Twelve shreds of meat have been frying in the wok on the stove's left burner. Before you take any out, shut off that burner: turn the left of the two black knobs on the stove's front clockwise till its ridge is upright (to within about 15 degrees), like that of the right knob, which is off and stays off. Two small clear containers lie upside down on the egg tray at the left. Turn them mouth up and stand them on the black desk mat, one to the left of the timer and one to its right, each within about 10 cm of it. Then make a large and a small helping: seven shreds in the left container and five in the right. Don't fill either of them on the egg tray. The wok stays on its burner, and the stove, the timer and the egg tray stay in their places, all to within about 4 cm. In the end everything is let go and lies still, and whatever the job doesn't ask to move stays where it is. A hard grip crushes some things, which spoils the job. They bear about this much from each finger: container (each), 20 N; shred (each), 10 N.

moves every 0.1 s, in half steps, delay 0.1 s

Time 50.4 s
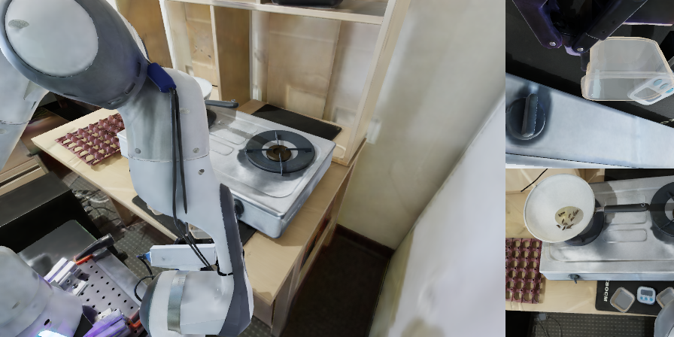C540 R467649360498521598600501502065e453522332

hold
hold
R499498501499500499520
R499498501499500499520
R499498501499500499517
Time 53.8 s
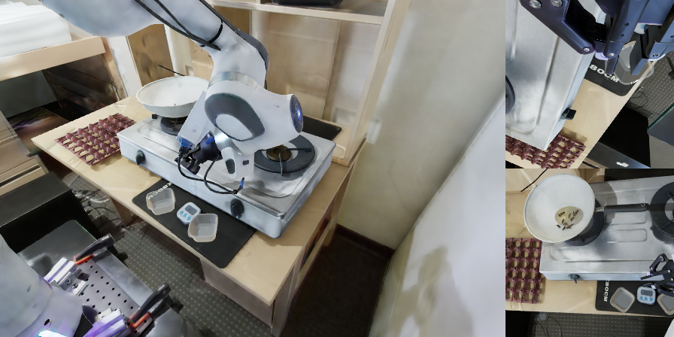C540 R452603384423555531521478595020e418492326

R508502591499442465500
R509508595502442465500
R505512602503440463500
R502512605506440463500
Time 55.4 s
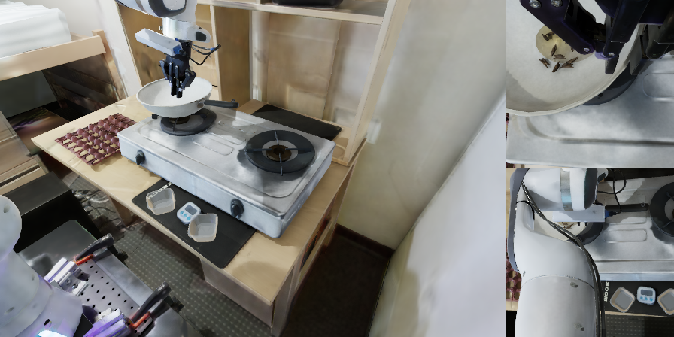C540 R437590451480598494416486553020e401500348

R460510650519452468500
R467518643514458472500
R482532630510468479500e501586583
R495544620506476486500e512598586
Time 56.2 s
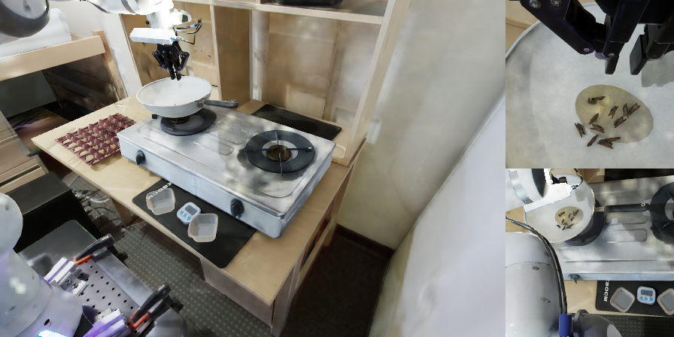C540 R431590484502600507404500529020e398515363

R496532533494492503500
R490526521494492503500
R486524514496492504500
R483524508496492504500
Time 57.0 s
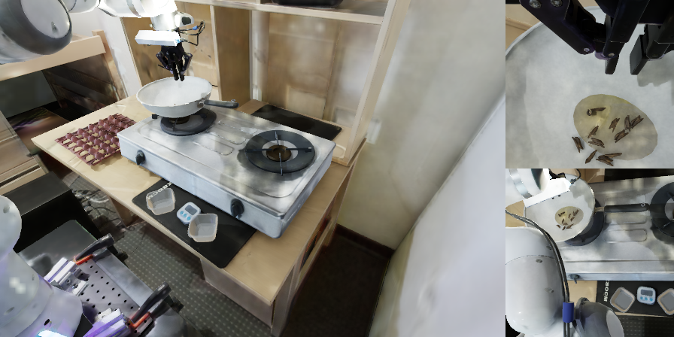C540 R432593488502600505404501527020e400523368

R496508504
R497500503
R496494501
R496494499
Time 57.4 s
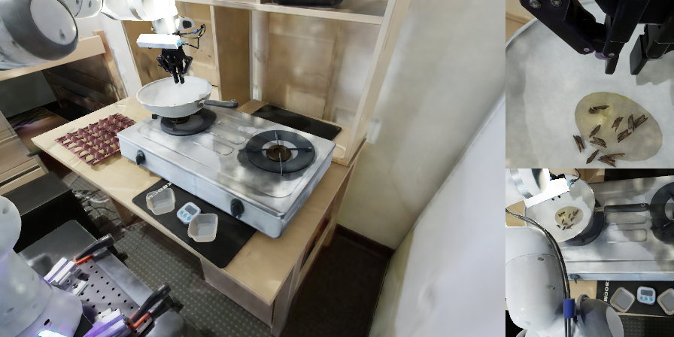C540 R431596489502600504403500525020e401525369

R497496497
hold
R499500496
R501500496
R501500496
R501500496
R500500497
R499500496
R499500496
R499500496
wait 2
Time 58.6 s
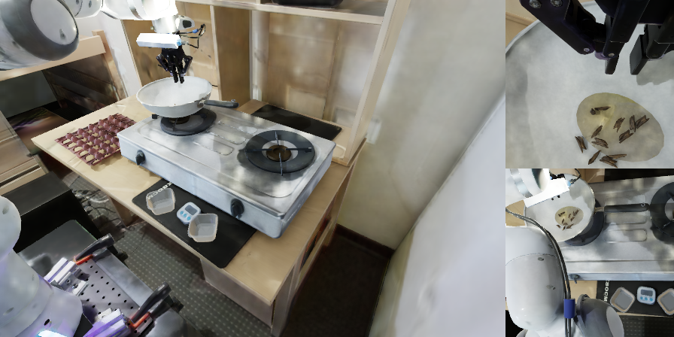C540 R431595489501600505403500525020e401525369

R500496497
R499496499
hold
hold
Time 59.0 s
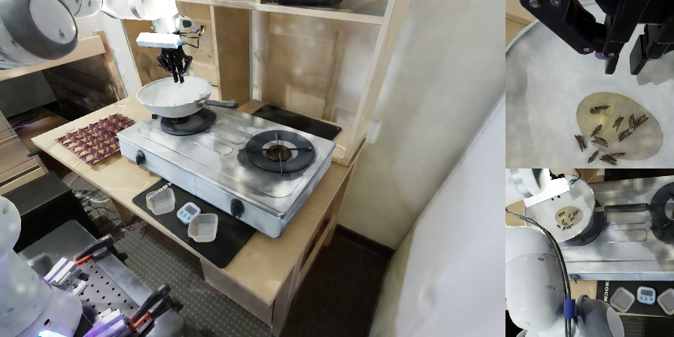C540 R431595489501600504403500526020e401525369

hold
hold
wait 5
R493512493499486507500
R482524482497472514500
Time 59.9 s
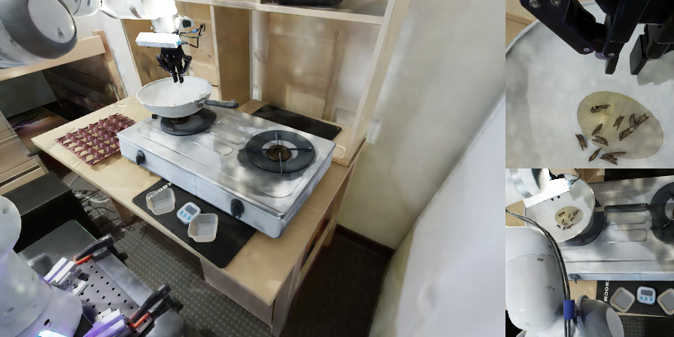C540 R430595488501600504403500525020e400524369

R475536472494460520500
R470540465494456523500
R468540462494454525500
R466536460494452528500
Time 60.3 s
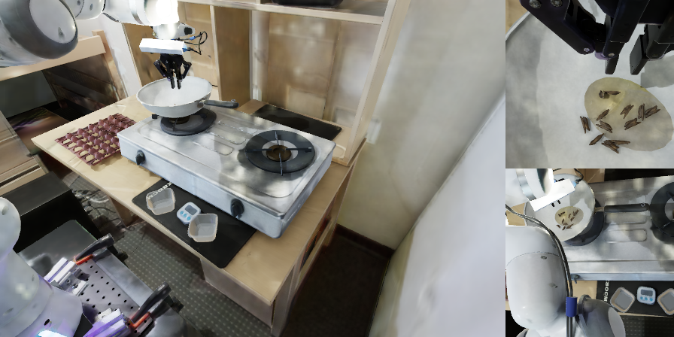C540 R427600485493600501401493508020e401524368

R465534459493450530500
R465532459493450530500
R466538463494456525500
R470546470496462521500
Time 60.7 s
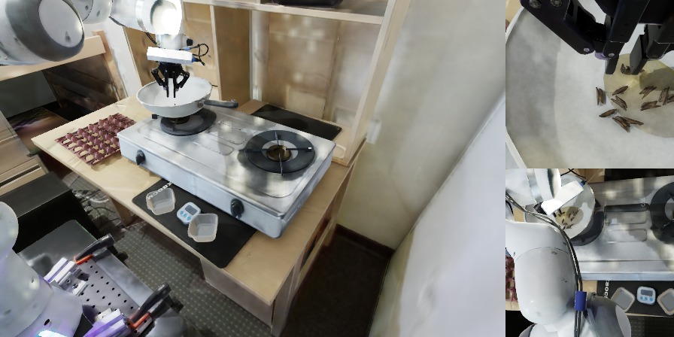C540 R422606479481598494403481484020e404524368

R475548480497476517500
R480550489497484511500
R487540496499492507500
R494532503501496504500
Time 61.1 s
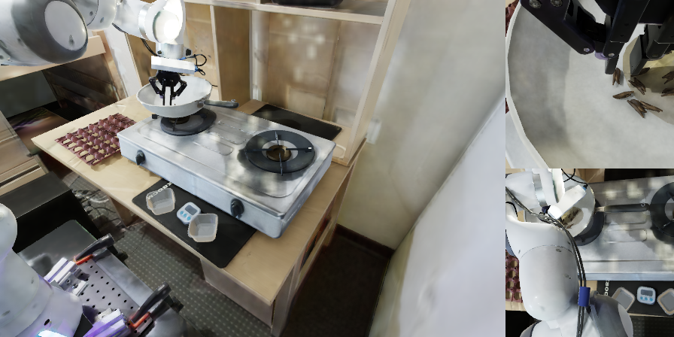C540 R418613475476596489407474473020e405524368

R500520508
R501512513
R503508514
R503506514
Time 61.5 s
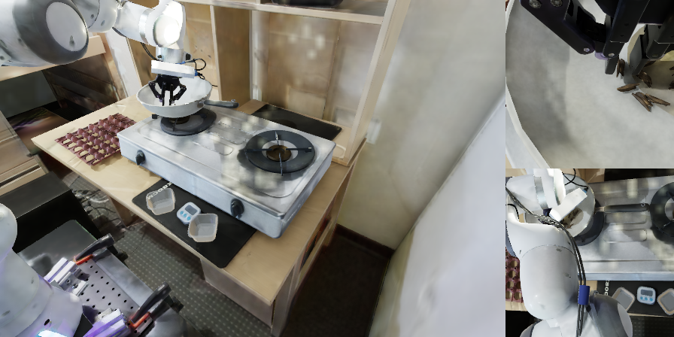C540 R417615474476596488408473472020e405525368

R503506511
R504506507
R504504507
R501502504
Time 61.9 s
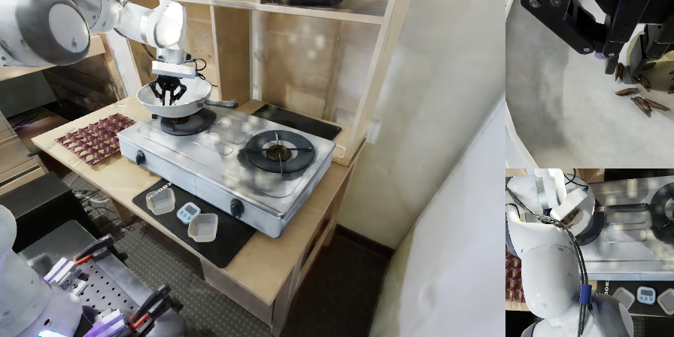C540 R418616475475596489408473472020e405525368

R501500504
R499498504
R499498504
hold
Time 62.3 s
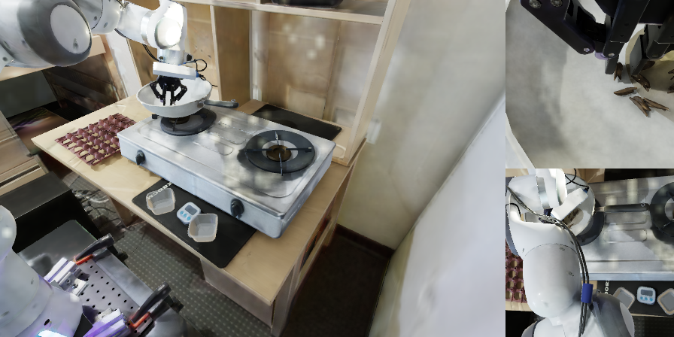C540 R418616475474596490408472472020e405525368

hold
hold
hold
hold
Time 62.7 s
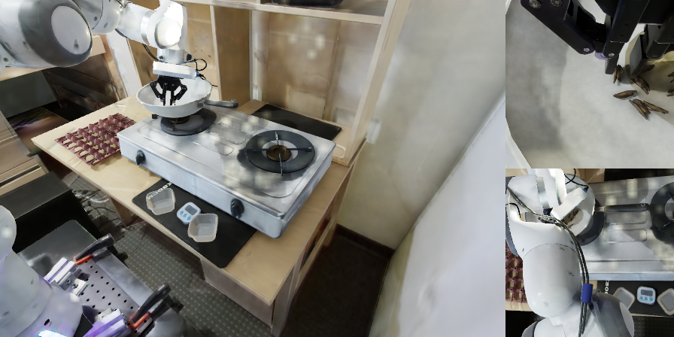C540 R418616476474596490408473471020e405525368

R500500497499500501493
R501500496499500501493
R501498496499500501495
R501498496
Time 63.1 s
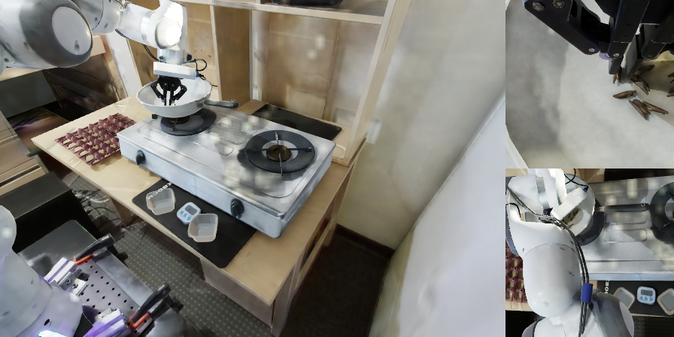C540 R418616476474596490408473471013e405526369

R501498496
R500498497
R499498496
hold
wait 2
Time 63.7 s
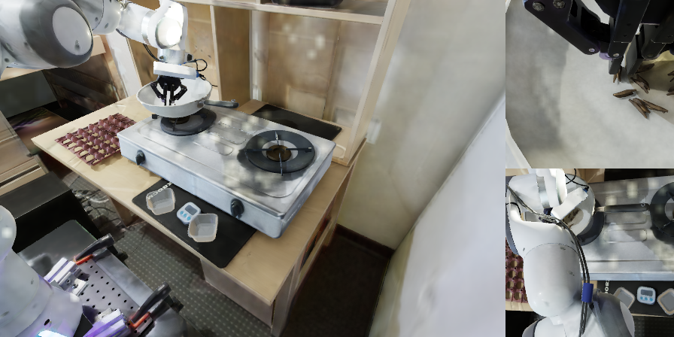C540 R418616476474596490408472472013e406526369

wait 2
R500506500
R499512499
R499514499
R499518499
R497522500
R497520500
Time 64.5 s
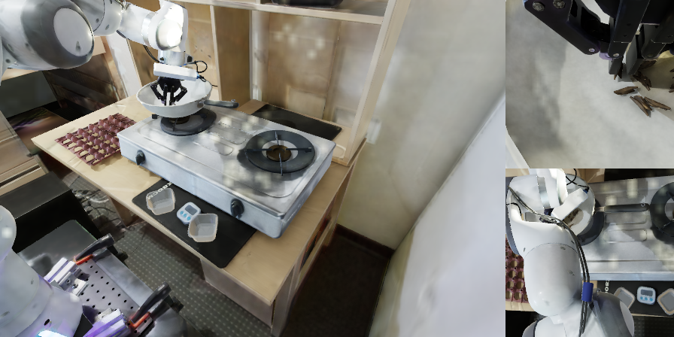C540 R418617475474596489408471472013e406526369

R499522501
R497522503
R497526503
R499524501
R500500500500500500500
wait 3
R504484501
R510464504500500497500
R510450504506500489500
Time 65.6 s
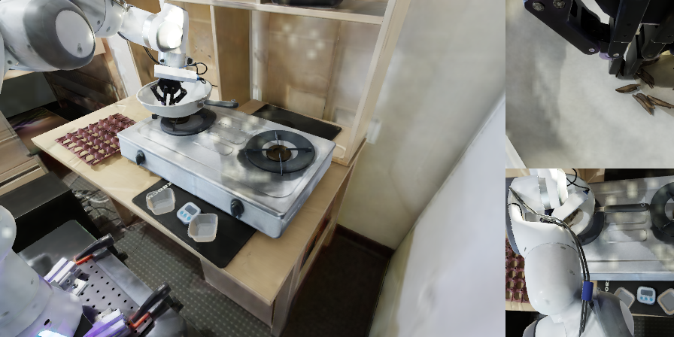C540 R417618475473595488409470472013e406527369

R513444504509500480500
R510450499509500475500
R509456494509500469500
R503468489509502472500
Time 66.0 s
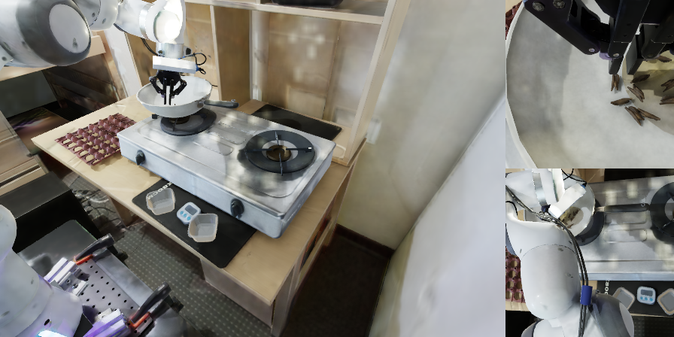C540 R418612477476597491408474470013e405525368

R503480486507504476500
R506488483504506482500
R509494483503506486500
R510498484501506490500
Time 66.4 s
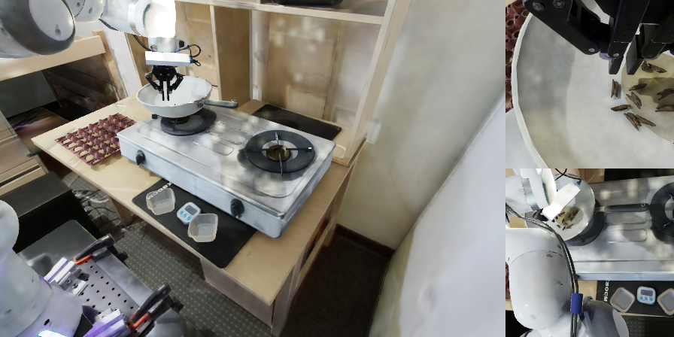C540 R418608477484599494407483468013e402520366

R509498486501504490500
R507498487501504490500
R503498486500504492500
R499502484499502496500
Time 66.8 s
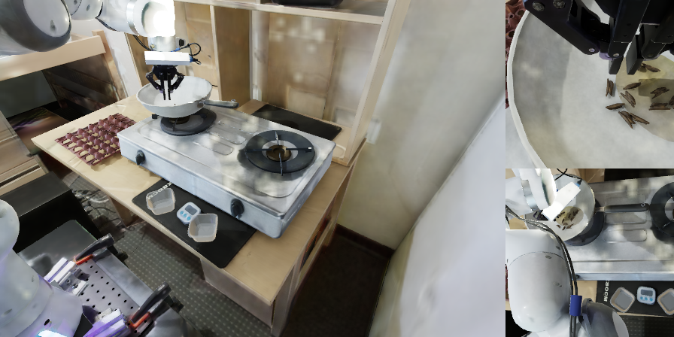C540 R419607477487599496406486469013e401518365

R499508487
R501512490
R504510496
R503506500
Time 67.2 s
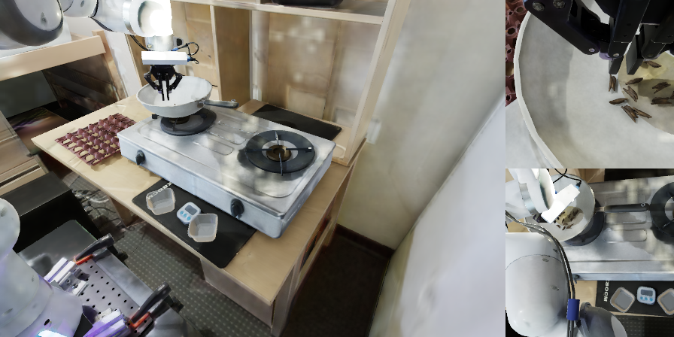C540 R419607475489599495405488470013e400516363

R501502504
R500500506
R500498506
R500498506
R500498506
R500498506
R500500506
R499500504
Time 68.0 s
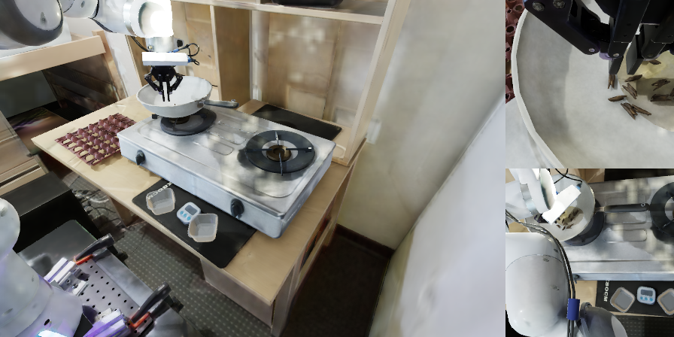C540 R419607475489599495405488470013e400516363

R499502504
R500504503
R499504501
R499504501
R499504501
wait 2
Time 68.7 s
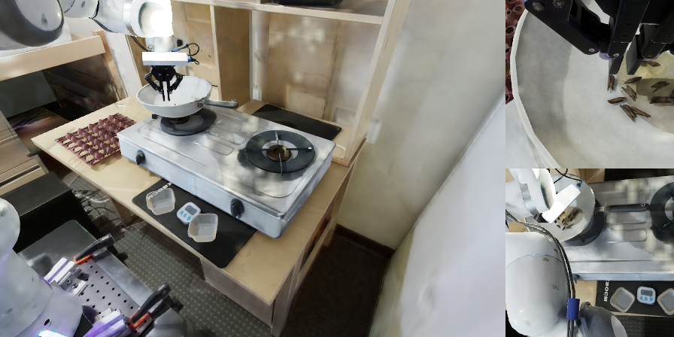C540 R419607476489599495405488470013e400517364

hold
hold
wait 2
R508500497501516496500
R516500499503530494500
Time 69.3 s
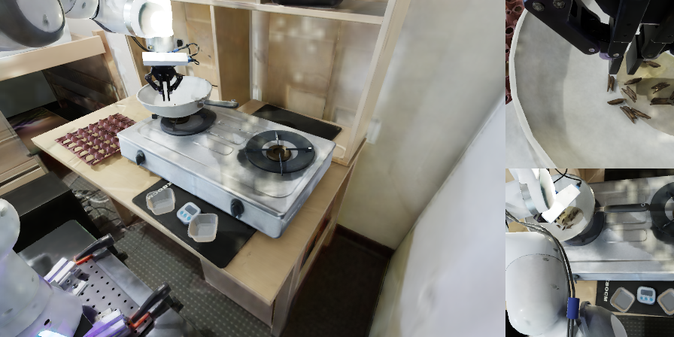C540 R419607476489599495405488470013e400517364

R523502500506546492500
R527502502509554489500
R527504499509556486500
R524500496509558486500
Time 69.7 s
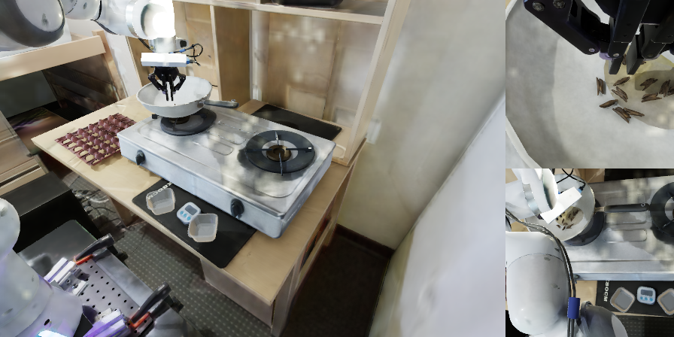C540 R423608477491600498401491488013e400517364

R523498492510558484500
R523494489510560484500
R524494487510560484500
R526494486510560484500
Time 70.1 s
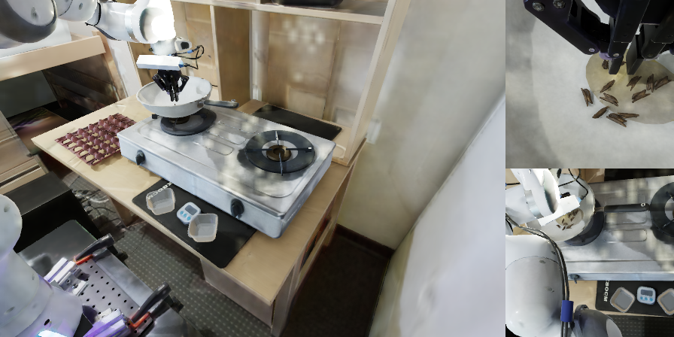C540 R426609479497600503401497515013e398516363

R527494485510558484500
R527494485510558484500
R527494485510558484500
R528494486510560484500
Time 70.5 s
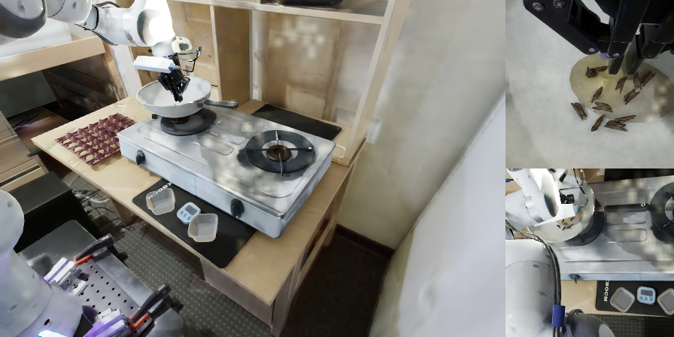C540 R430610479505600506409502541013e395515363

R528494486511560486500
R530494487511558486500
R531496489510558484500
R533498490510558484500
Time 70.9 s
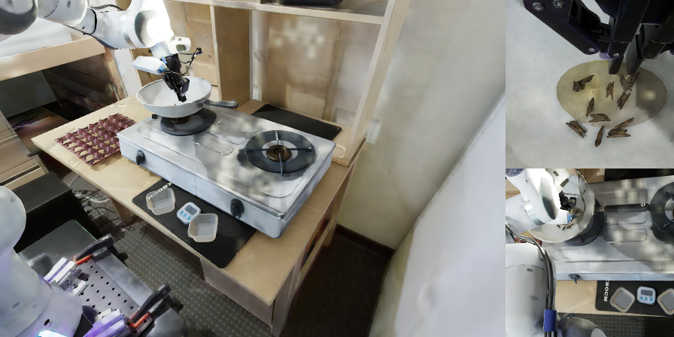C540 R434609479512599507424505565013e392515363

R534508495510556484500
R535518499510554484500
R533532502509540486500
R530540504507526487500
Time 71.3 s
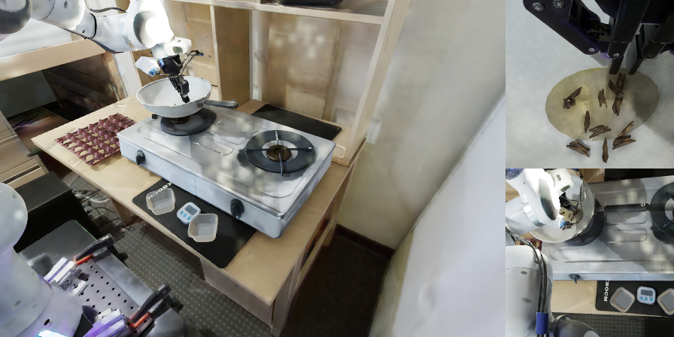C540 R437610478518598506443506582013e390516363

R523534506507516490500
R518526504506510492500
R513510504504508493500
R511500503506506494500
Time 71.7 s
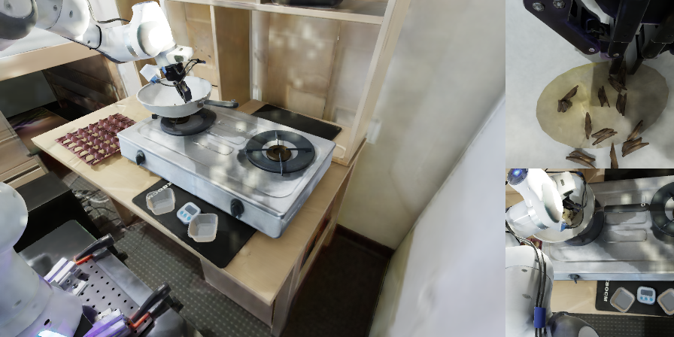C540 R440617478521598505449507586013e389519365

R510494504506506494500
R508492503506504494500
R508492503504504496500
R506494503504504496500
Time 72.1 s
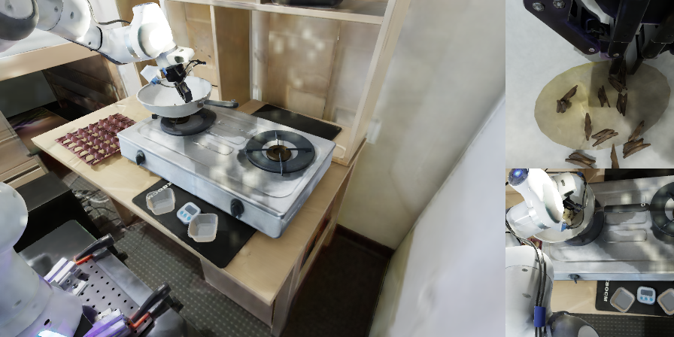C540 R440617479522597505449506586013e389519366

R506494500504504496500
hold
R501502496
R500504494
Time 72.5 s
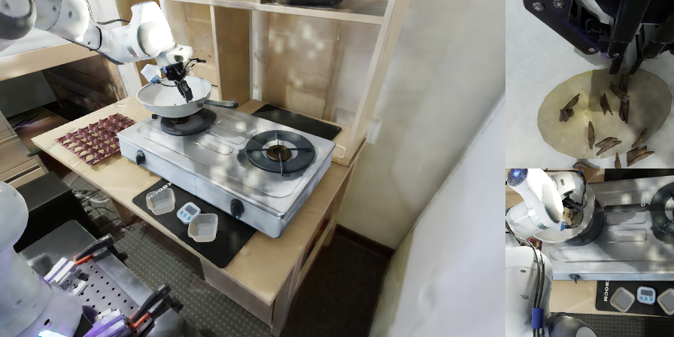C540 R441616480524597507451506587013e389519366

R500502494
R501500496
hold
R499496499
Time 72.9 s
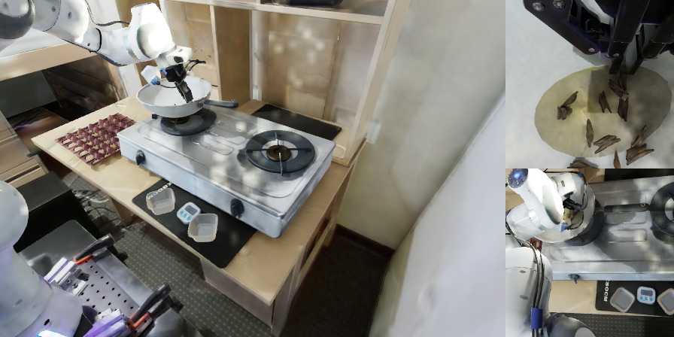C540 R441617479524597507451506587013e388519365

R499496499
R497496497
R496496499
R496496499
R497496497
R499498499
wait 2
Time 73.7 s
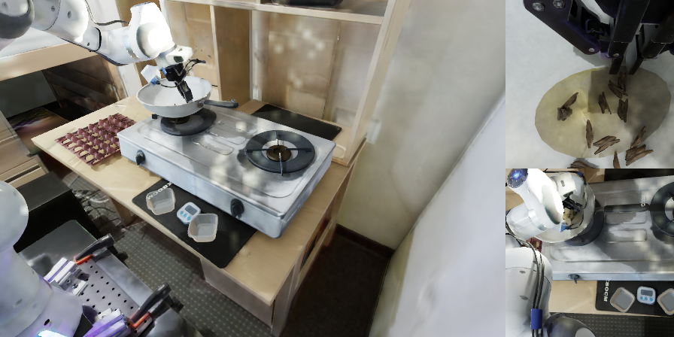C540 R441616479524597507451506587013e388518365

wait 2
R492484497499496501500
R486466497499492504500
R476466496497476508500
R470474493496462516500
R469488489493450518500
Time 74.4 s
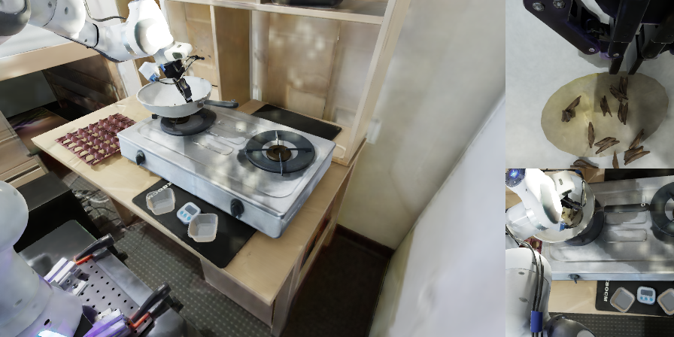C540 R440613480523597509447505584013e389517364

R470498487491446523500
R472502491493444524500
R470502493493444527500
R468500493494444528500
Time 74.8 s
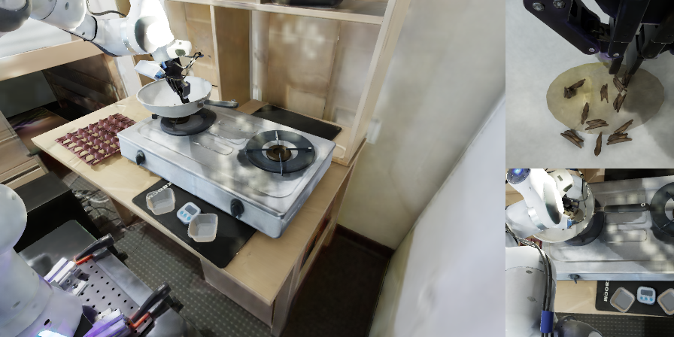C540 R436612479514598510427503568013e392514362

R466498494494444528500
R466498497496444527500
R466496500496444527500
R467496501496444527500
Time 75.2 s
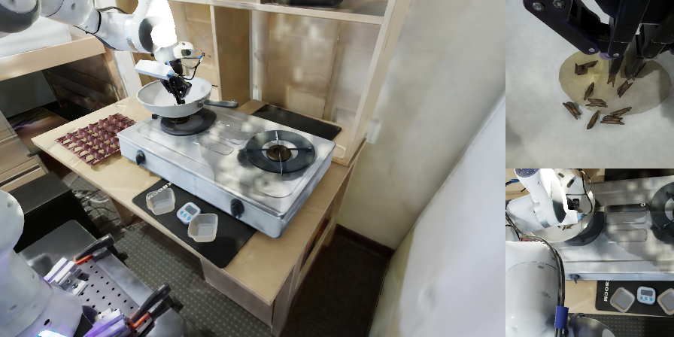C540 R431612477502600509411497546013e396512361

R469496506496444527500
R470496507496444527500
R473498510496444527500
R474502514496444527500
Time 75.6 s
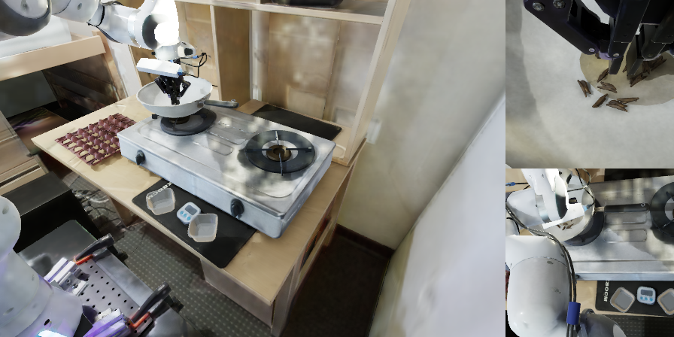C540 R427611475491599505403490524013e399512360

R476508515497444528500
R476512518497444528500
R477514520497444528500
R476524521498452524500
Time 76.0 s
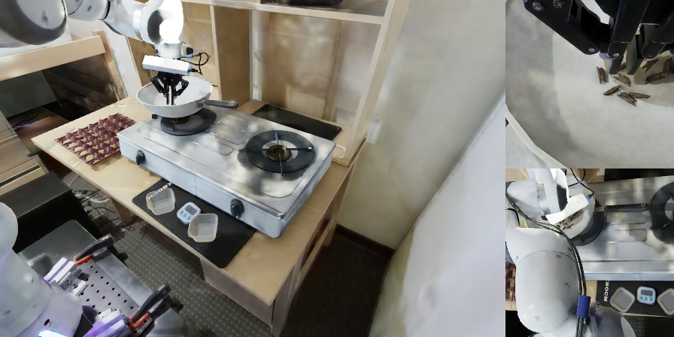C540 R422610473480598497402480495013e403516362

R473534521500460523500
R477538520501474518500
R483538517501484516500
R491526517501492513500
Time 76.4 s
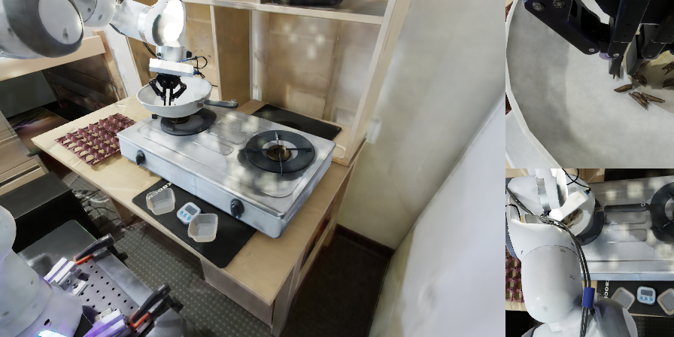C540 R419613474476597492406474479013e405520365

R497514517503494511500
R500506517503496511500
R500504517503498511500
R501506516501498510500
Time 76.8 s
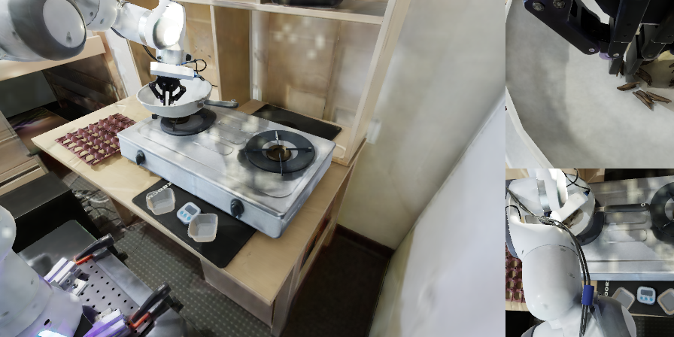C540 R418615474475596491407473476013e405522366

R501506516501498510500
R503506514503498508500
R503502514503498506500
R501498510
